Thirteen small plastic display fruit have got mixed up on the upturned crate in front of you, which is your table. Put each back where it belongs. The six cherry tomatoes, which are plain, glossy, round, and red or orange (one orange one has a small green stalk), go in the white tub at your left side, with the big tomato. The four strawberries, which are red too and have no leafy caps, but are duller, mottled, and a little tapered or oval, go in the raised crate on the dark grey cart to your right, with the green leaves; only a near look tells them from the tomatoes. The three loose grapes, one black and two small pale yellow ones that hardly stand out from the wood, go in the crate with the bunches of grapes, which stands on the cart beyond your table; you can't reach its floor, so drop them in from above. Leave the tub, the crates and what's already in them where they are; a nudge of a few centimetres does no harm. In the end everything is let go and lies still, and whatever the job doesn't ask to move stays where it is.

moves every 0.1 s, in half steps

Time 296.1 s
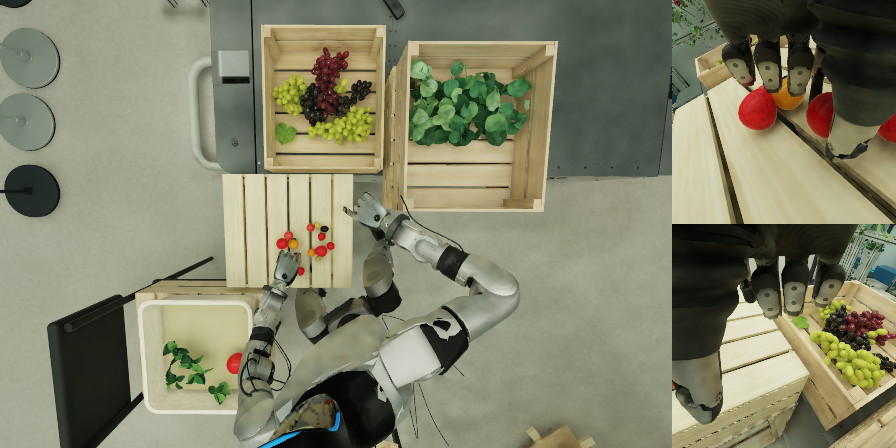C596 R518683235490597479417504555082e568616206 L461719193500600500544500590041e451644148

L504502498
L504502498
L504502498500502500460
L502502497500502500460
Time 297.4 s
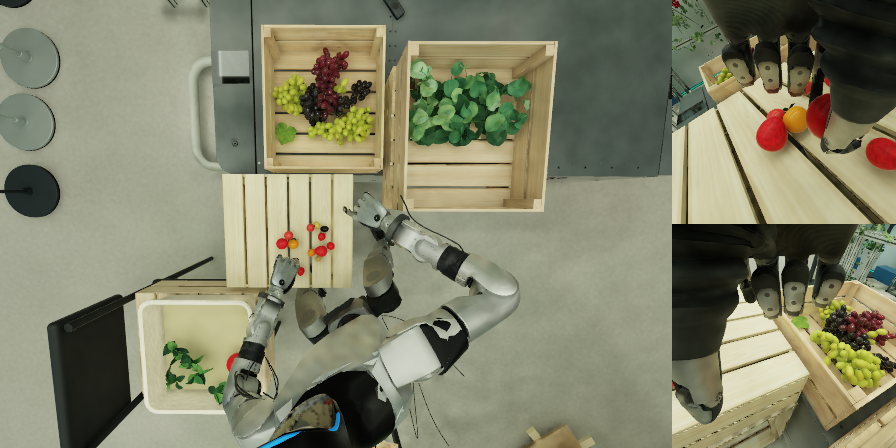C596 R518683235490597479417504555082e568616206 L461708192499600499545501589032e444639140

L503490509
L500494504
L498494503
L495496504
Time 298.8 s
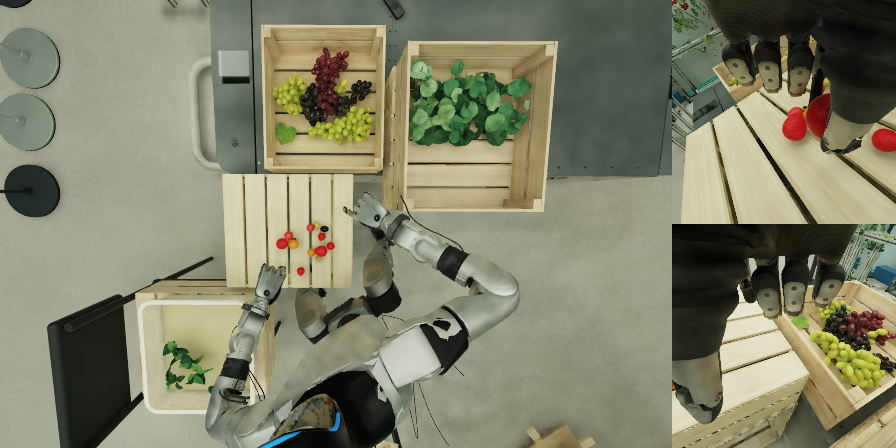C596 R518683235490597479417504555082e568616206 L452700187499600499543501590032e438632134

L458442480504496498490
L455442478
L456444476503496499490
L452448474
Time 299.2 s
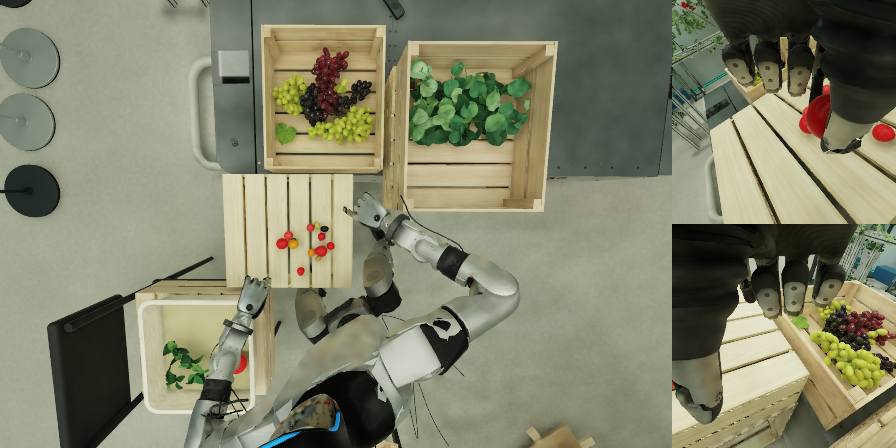C596 R518683235490597479417504555082e568616206 L443689181499600499541501591032e433620129

L452450471503496502490
L448456466502494504490
L446460463502494504490
L442470460502492504490
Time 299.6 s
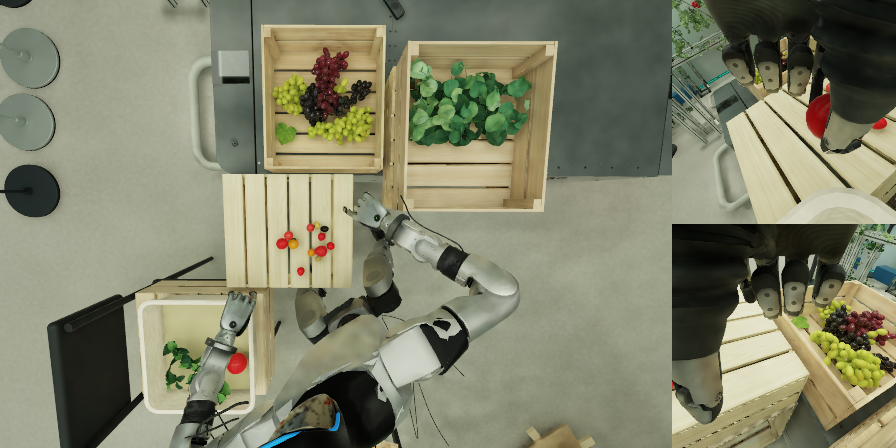C596 R518683235490597479417504555082e568616206 L435683174498600498539502592032e431610126

L441478455501492506490
L438492448499490509490
L439500444498490511490
L440512442498490511490
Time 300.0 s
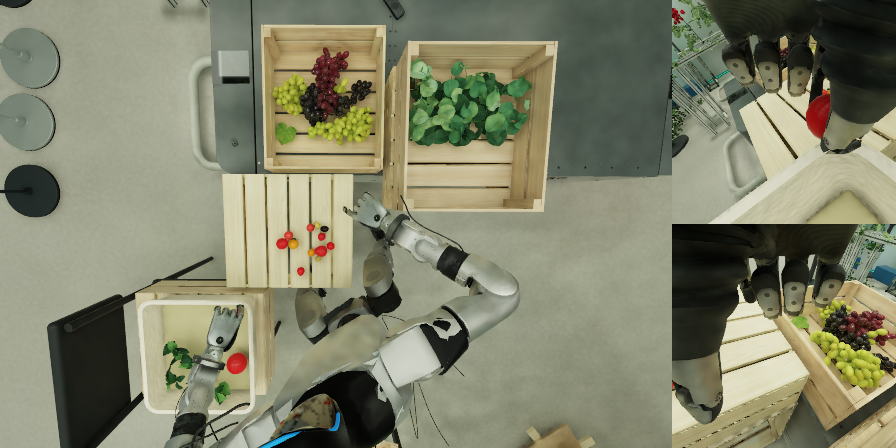C596 R518683235490597479417504555082e568616206 L426681164496600498534504594032e431604125

L443520437497490512490
L448532433495490511490
L455540430492490512490
L457546430490490512490
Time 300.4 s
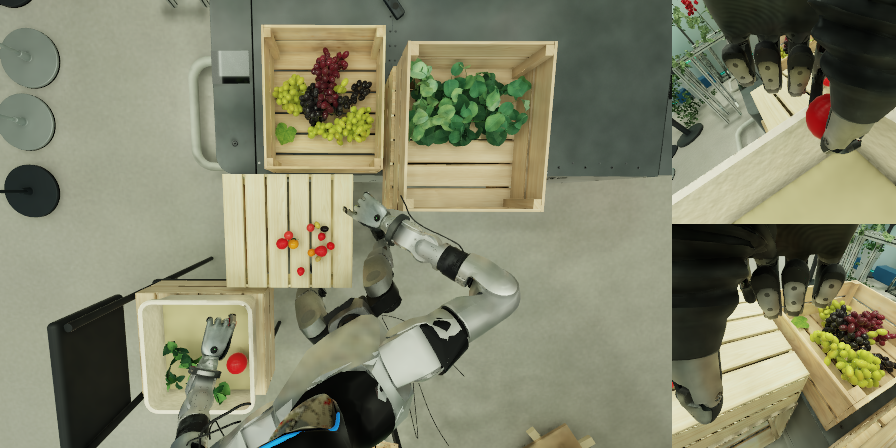C596 R518683235490597479417504555082e568616206 L419687154492600497527505596032e432609124

L460550429490490512490
L466552435489492514490
L471548438489492514490
L477538447490494512490
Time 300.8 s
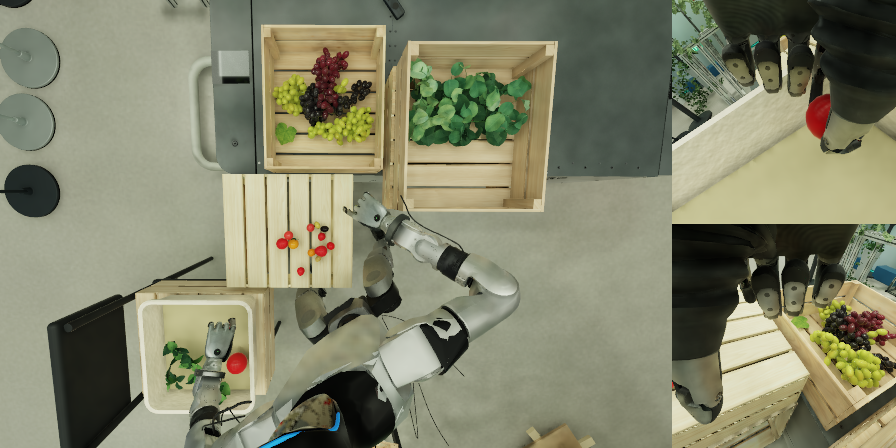C596 R518683235490597479417504555082e568616206 L415696147486599494521509597032e435618123

L480532454489494510490
L484526461490496508490
L489522465490496508490
L490518467491498506490
